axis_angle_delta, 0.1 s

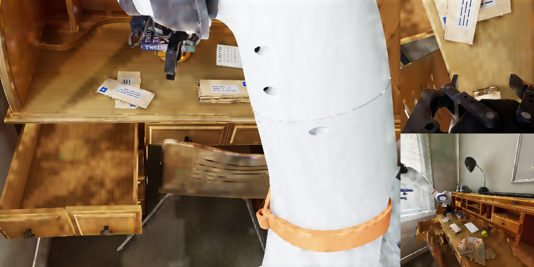R 634 -1 102, 1 0 -100, 89 -46 1, 87. Camera -70 233 713, 58 -29 -76, -32 -94 11

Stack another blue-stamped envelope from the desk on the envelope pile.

position: 0.6 3.0 0.2; rotation: -0.12 0.12 -0.99 3.0; gripper: 8.7
